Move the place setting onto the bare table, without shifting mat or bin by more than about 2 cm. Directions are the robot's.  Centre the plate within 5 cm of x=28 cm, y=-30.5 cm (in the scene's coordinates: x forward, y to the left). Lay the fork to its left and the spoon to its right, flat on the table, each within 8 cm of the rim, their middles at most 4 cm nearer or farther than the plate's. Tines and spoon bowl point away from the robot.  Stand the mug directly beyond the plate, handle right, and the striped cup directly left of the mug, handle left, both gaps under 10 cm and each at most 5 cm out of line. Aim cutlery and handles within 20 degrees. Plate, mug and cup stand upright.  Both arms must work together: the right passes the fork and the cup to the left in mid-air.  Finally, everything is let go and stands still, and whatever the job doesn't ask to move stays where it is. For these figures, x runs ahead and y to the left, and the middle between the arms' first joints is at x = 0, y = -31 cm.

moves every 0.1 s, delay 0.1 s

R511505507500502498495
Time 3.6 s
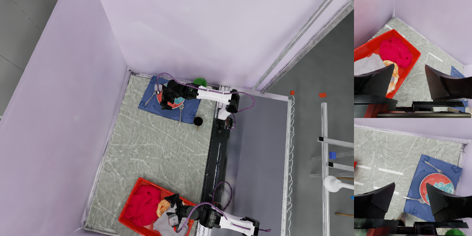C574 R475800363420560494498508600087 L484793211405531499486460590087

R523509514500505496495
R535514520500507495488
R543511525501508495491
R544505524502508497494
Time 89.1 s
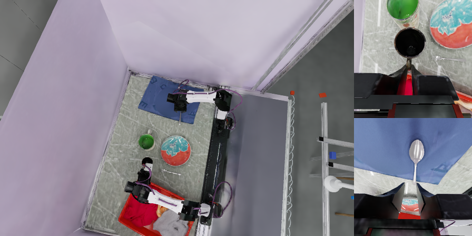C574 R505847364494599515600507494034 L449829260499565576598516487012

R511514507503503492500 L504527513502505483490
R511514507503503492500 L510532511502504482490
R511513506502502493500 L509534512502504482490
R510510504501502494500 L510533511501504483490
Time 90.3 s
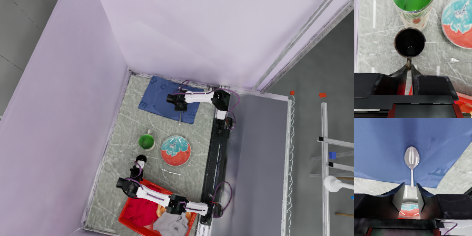C574 R507850366500598518600501491034 L439839264506565576598511483012

L522520504501502486490
L521520503501502486490
L519522501500501488490
L514519499499500491490
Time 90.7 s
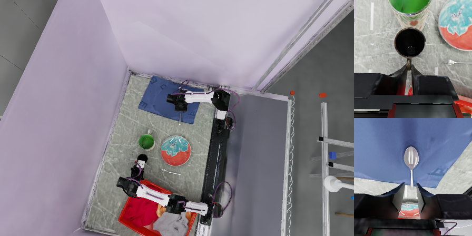C574 R507851366501598518600501491034 L441842266511563577598506481012

L507512498499500495490
L500505499
L498504500
L498502499
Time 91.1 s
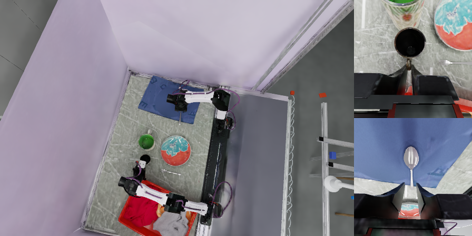C574 R507851366501598518600501491034 L444847266515562577598499481012

L498500499
L498500499500499501532
L498500499500500501532
L498500499500499502529
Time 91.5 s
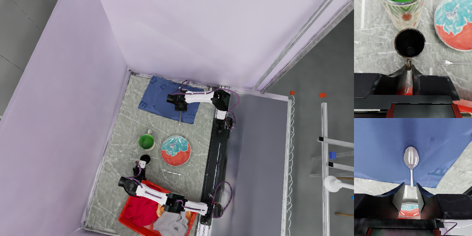C574 R507851366501598518600501491034 L445847266516561577598499481027

L497500497
L498501496
L497498496
L497497497
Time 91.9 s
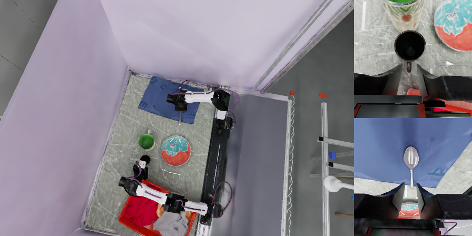C574 R507851366501598518600501491034 L445848266516560578598499481043

L498497496
L499497496
L499497497
L499497497
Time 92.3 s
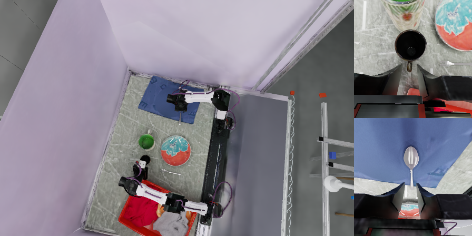C574 R507851366501598518600501491034 L444848266515561578598500481043

L499496498
L499497499
hold
hold
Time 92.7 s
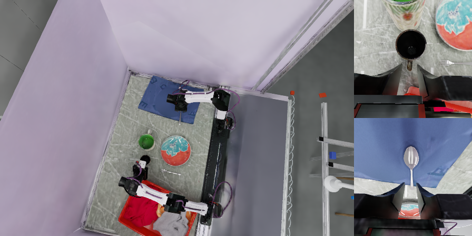C574 R507851366501598518600501491034 L444847266514562577598501481043

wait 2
R500506502 L499495493
R500513504 L498489486
R499520504 L496480476
R496523505500499502500 L493471467
R493520506 L492473468
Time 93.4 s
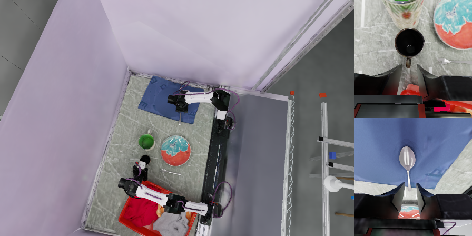C574 R509854366503598517600499491034 L444844263514563577598499482043

R492521506 L496476466
R492522505 L501481468500503497500
R493520504 L503489478500504497500
R495519504 L505502486500504495500
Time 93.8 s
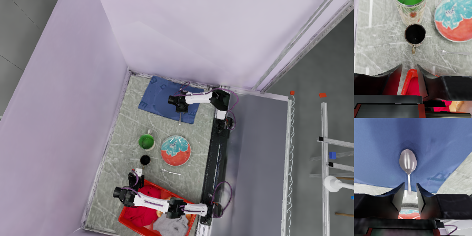C574 R509858366500598517600501491034 L439832253509563577598506484043

R494517504 L509516494500503492500
R495514504 L508520499500503492500
R496512504 L504517500501503495500
R497510504 L502514501501502496500
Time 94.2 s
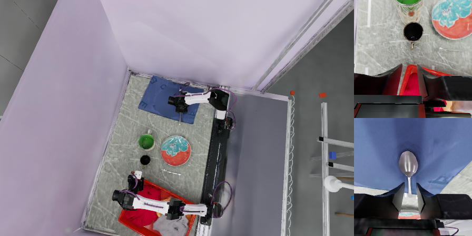C574 R508860366500598517600502492034 L441831250512563577598503482043

R497509504 L500512501501502497500
R497509504 L499507501
R498509504
R498508503500500498466 L500496501
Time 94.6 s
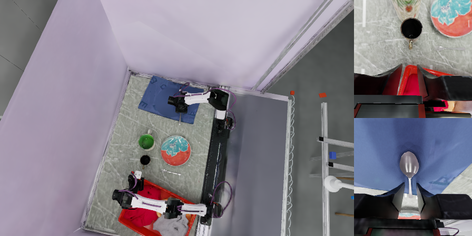C574 R508861366500598517600502492034 L441835250515563576598500480043

R498504502500500499466 L500495501
R496502502501500501477 L500495501
R494502502501501502493 L500496500
R494502502501501502493 L500496500
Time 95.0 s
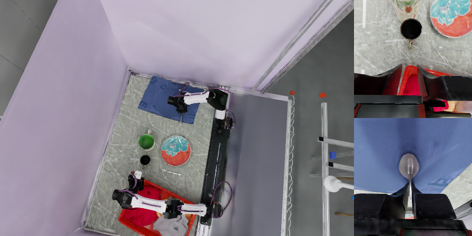C574 R509862366502599517600499493007 L441835250516563576598500480043

R494502502501501502493 L500497500
R495502502 L499497499
R495502502 L499497499
R494502502 L500497499
R495502502 L500497500
R495492502 L500498500
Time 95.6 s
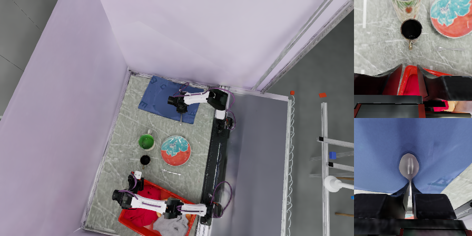C574 R509862366502599517600499493007 L441835250516562577598500480043

R495484502 L500498500
R495482502 L500497500
R495477502 L500498500
R497474501 L500498500
R499473501 L500498500
R500473500
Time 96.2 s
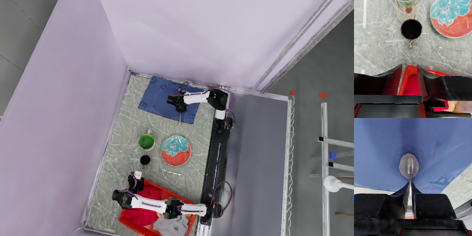C574 R507860367501599517600500493007 L441835250516562577598500480043

R500473500
R501473500
R501472500
R500471501
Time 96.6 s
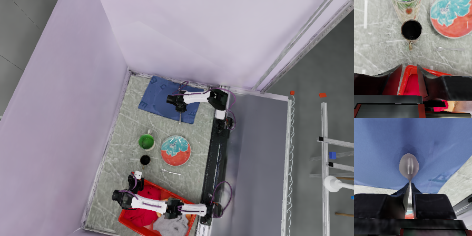C574 R508858367502599517600499493007 L441834250515562577598501480043

R499474501
R500477501
R500481500
R500482500
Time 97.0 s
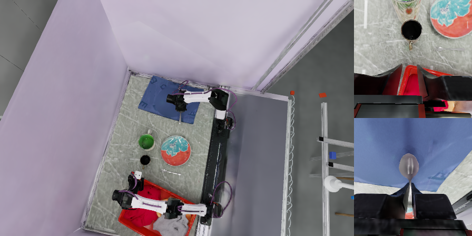C574 R507855367502599517600499493007 L441834250515562577598501480043

R500482501
R499482501
R499483501
R499488501
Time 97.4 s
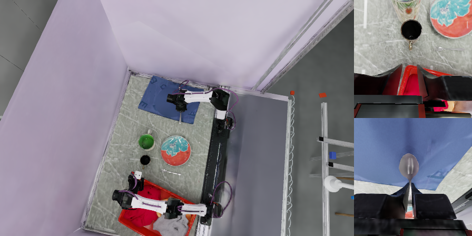C574 R507852367501599517600500493007 L441834250515562577598500480043

R501496500
R502502500
R501503500
R500503501
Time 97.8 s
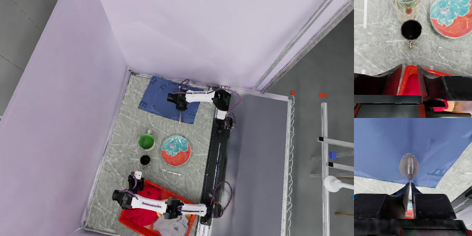C574 R507850367499598517600502492007 L441834250515562577598500480043

R500503500
R500503500
R500503501
R500503501
R500503500
R500503500
R500503500
R500503500
R500502500
R501502500
R501502500
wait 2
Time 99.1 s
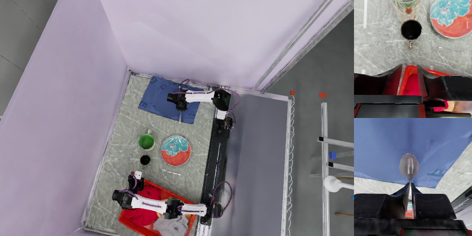C574 R508850367500598518600501492007 L441834250515562577598500480043

hold
R500501496500495499493
R499501492500491499493
R499502486500483499493
R498502480500477500493
R497502476500472500493
R497502475500470500493
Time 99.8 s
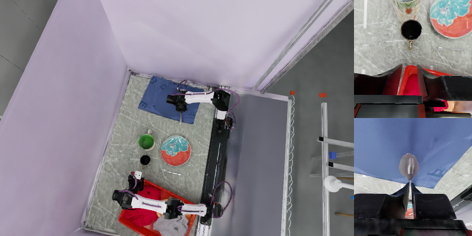C574 R507851364499598518600500504007 L441834250515562577598500480043

R497501476500469500493
R496501475500469501493
R497502475499469501493
R497502474499469501493
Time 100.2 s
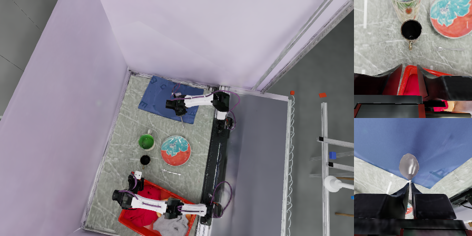C574 R506851358495598518595499531007 L441834250515562577598500480043

R497501474499469501493
R496501473498468501493
R496501472498468500493
R496502472498468500493
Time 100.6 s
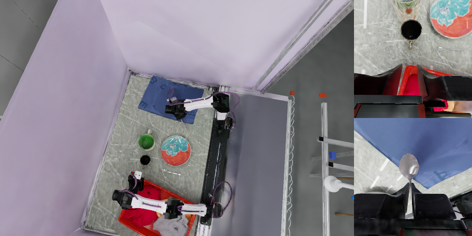C574 R505852351490598517583499555007 L441834250515562577598500480043

R496502472498468500493
R495502472497468501493
R494501472497468501493
R493501472497468501493
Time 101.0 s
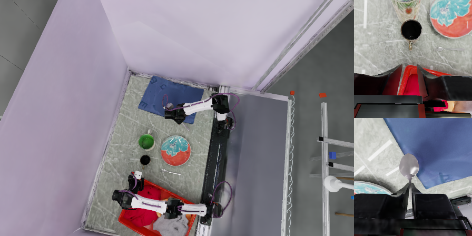C574 R505853345488598514565497576007 L441834250515562577598500480043

R493501471497468501493
R492500471497468502493
R490501473497471503493
R489503474496473503493
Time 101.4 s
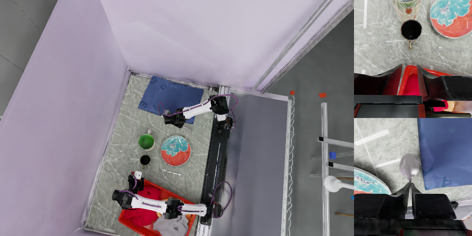C574 R506855339487599510541496591007 L441834250515562577598500480043

R489508479496480503493
R490510483496485503493
R491510487496490503493
R493508489496492503493
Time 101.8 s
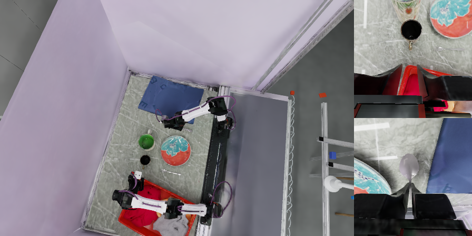C574 R504857335485599507526497597007 L441834250515562577598500480043

R497506490497494502493
R498503490497495501493
R498501490497496501493
R498501491497496501493
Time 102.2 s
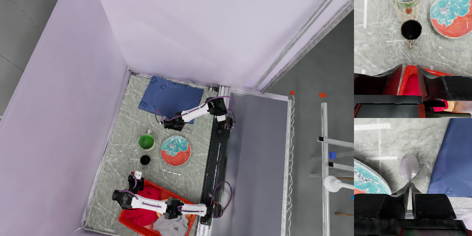C574 R503859334484598507523497597007 L441834250515562577598500480043

R498500491497496501493
R499500492497497501493
R500503494497498501493
R500506497
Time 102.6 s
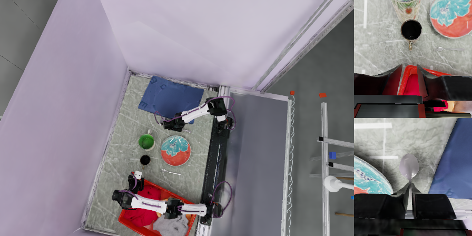C574 R503859333483598504520499598007 L441834250515562577598500480043

R500508499
R500508500
R499508501
R500506501
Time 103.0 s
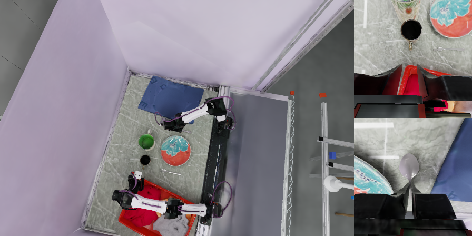C574 R503861332482598503519501598007 L441834250515562577598500480043

R500504501
R500502501500500500519
R500502501501500500519
R500502501501500500518
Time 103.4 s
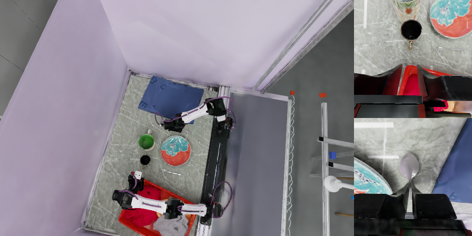C574 R503862332482598503519501598016 L441834250515562577598500480043

R501502502
R501501502
R501501502
hold
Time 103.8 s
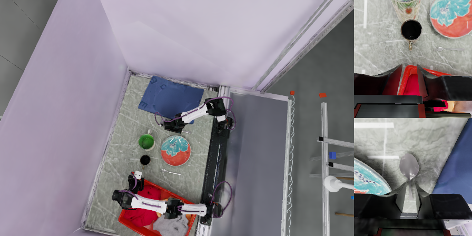C574 R502862332482598503519501598025 L441834250515562577598500480043

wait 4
R501491501
R501483501
R501467501
R499451500
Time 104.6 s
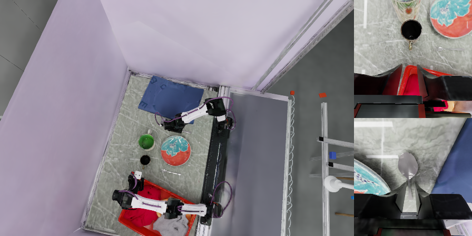C574 R504862332484599504519499598025 L441834250515562577598500480043

R496439499
R497435500499501503500
R502451501
R505468501
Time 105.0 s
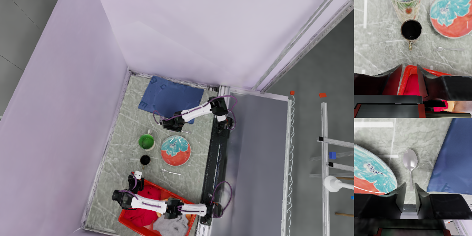C574 R501849332483598503519500598025 L441834250515562577598500480043

R507482502
R504485501
R500485500499501503500
R498485500499501504500
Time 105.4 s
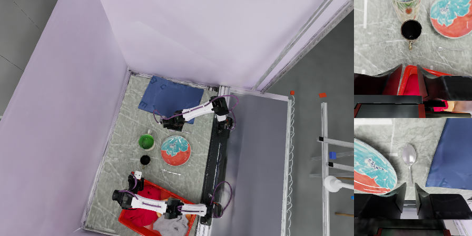C574 R504847332486599504519499598025 L441834250515562577598500480043

R496486499499501504500
R496488499499500504500
R496493499
hold
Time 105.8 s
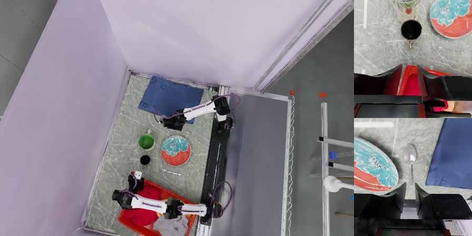C574 R503843332483598503519500598025 L441834250515562577598500480043

hold
R500502500
hold
hold
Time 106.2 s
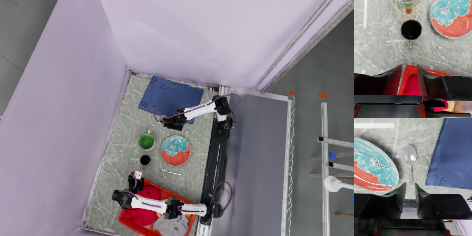C574 R503843332482598503519500598025 L441834250515562577598500480043

hold
hold
hold
hold
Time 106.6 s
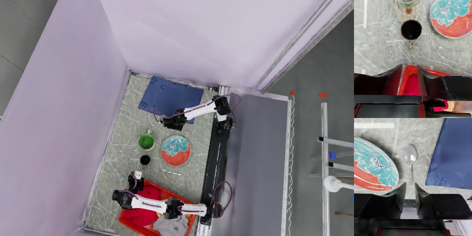C574 R503843332482598503519500598025 L441834250515562577598500480043

hold
hold
hold
hold
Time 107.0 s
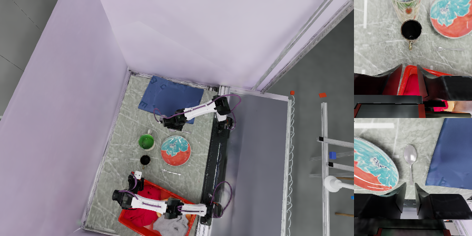C574 R503843332482598503519500598025 L441834250515562577598500480043

hold
hold
hold
hold
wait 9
done
